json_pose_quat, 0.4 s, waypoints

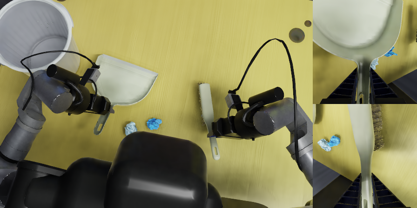R 245 -173 101, -11 48 -87, 13 -86 -49, 22. L 261 170 97, 10 -45 -89, -1 -89 45, 26. Camera 80 -23 1300, 19 4 -98, 19 -98 0
{"right": {"position": [0.245, -0.173, 0.101], "rotation": [0.250, -0.964, -0.077, 0.038], "gripper": 0.022}, "left": {"position": [0.261, 0.170, 0.097], "rotation": [0.234, 0.971, 0.005, 0.049], "gripper": 0.026}}

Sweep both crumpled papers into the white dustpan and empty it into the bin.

{"right": {"rotation": [0.251, -0.964, -0.077, 0.037], "gripper": 0.000}, "left": {"position": [0.169, 0.237, 0.117], "rotation": [0.237, 0.962, -0.135, 0.029], "gripper": 0.000}}
